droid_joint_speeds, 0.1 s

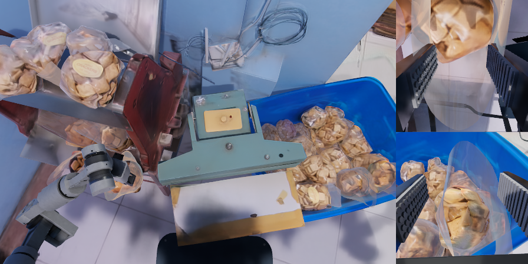R joints -109 89 144 -63 101 51 -85, 439 -726 -144, 87 -1 -49, -9 -98 -15, 63. L joints 45 86 -63 -110 -43 132 -55, 361 332 31, 3 12 -99, -22 -97 -12, 46. Camera 191 74 896, 36 2 -93, 4 -100 0

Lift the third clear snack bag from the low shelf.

[0.00, 0.00, 0.00, 0.00, 0.00, 0.00, 0.00, 0.20, 0.12, -0.05, 0.08, 0.06, 0.10, -0.19, 0.09, 0.40]
